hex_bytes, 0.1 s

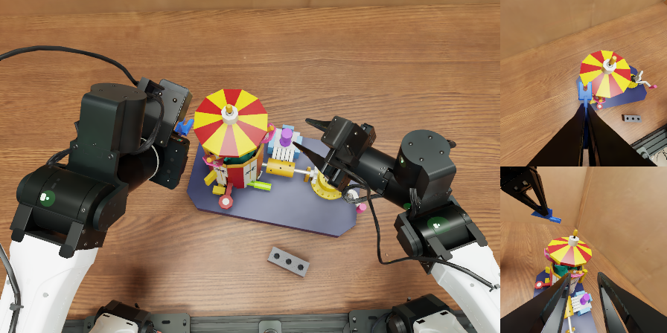R 86 604 264, -79 22 57, 51 -29 81, 37. L -115 581 248, 25 76 59, 92 1 -39, 3. Camera 886, 0 94 33, 100 0 0

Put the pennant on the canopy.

80080080080080080094A8258397FA7DE803824FFF
